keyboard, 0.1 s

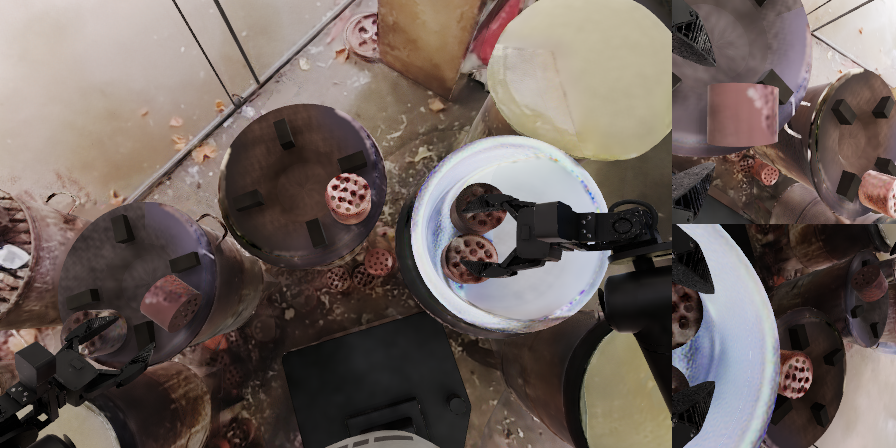R 163 692 108, -72 69 10, 10 -5 99, 86. L -479 740 -65, 33 77 54, 85 0 -52, 92. Camera 857, -10 98 19, 100 10 0

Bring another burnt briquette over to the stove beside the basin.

R> a22 r7 w14 q3 l2 x1
